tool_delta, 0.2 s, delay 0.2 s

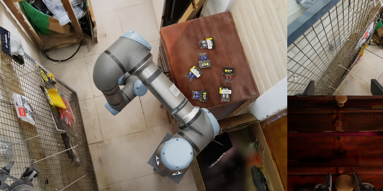R 127 1878 576, 81 56 20, -24 0 97, 37. L -392 1152 12, -39 88 29, 58 -1 82, 87. Camera 1764, 0 97 24, 100 0 0

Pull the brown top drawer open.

R500498497500500500491
